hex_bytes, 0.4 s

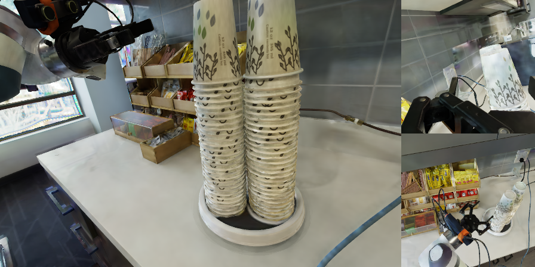R -101 -49 407, 96 -12 -25, -21 27 -94, 86. Camera 341, -4 38 92, 99 11 0

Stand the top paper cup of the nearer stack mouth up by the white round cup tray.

7CA871A5D7BF90A60A055
